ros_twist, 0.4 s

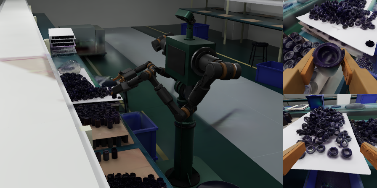R 352 -424 86, 93 1 -36, 0 -100 -3, 72. L 451 -106 117, 46 -70 -54, -86 -51 -7, 26. Camera 949 1737 802, -32 -88 -34, -94 35 0

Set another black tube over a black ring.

right_twist: {linear: {x: 0.000, y: 0.000, z: 0.000}, angular: {x: 0.00, y: 0.00, z: 0.00}}
right_gripper: {position: 0.072}
left_twist: {linear: {x: 0.054, y: 0.281, z: -0.002}, angular: {x: -0.08, y: 0.00, z: 0.34}}
left_gripper: {position: 0.000}
